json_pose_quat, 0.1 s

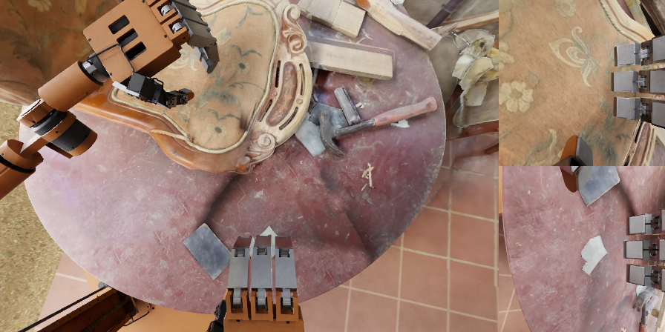R 353 -62 69, -1 8 -100, -98 -21 -1, 78, tips -133 -43 139, -182 -132 130, -157 -161 128, -133 -187 114. L 470 393 114, 8 0 -100, 67 74 6, 61, tips -132 58 131, -154 125 129, -129 152 129, -104 177 117. Camera 433 63 565, 11 18 -98, 87 -50 1
{"right": {"position": [0.353, -0.062, 0.069], "rotation": [0.030, -0.778, 0.626, 0.027], "gripper": 0.078, "thumb": [-0.133, -0.043, 0.139], "index": [-0.182, -0.132, 0.130], "middle": [-0.157, -0.161, 0.128], "ring": [-0.133, -0.187, 0.114]}, "left": {"position": [0.470, 0.393, 0.114], "rotation": [0.038, 0.358, 0.933, 0.015], "gripper": 0.061, "thumb": [-0.132, 0.058, 0.131], "index": [-0.154, 0.125, 0.129], "middle": [-0.129, 0.152, 0.129], "ring": [-0.104, 0.177, 0.117]}}

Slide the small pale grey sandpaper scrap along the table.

{"right": {"position": [0.362, -0.056, 0.069], "rotation": [0.028, -0.777, 0.629, 0.027], "gripper": 0.077, "thumb": [-0.133, -0.044, 0.139]}, "left": {"position": [0.469, 0.396, 0.113], "rotation": [0.038, 0.357, 0.933, 0.014], "gripper": 0.060, "thumb": [-0.132, 0.058, 0.130], "middle": [-0.128, 0.152, 0.129], "ring": [-0.103, 0.176, 0.117]}}
